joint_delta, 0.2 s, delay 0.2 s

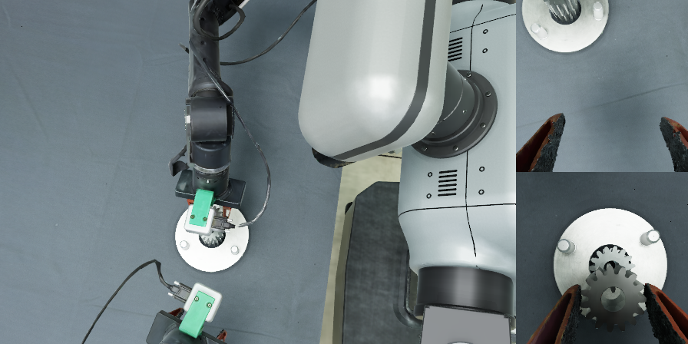R joints 17 162 -59 -31 -73 16, 309 43 89, 2 41 -91, 100 -6 -1, 42. L joints -26 115 -48 0 64 43, 288 232 137, -12 -40 -91, -96 29 0, 66. Camera 197 242 991, 5 -30 -95, -99 -15 0

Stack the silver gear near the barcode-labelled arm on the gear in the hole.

R505530477504503498488 L500500500500500500499
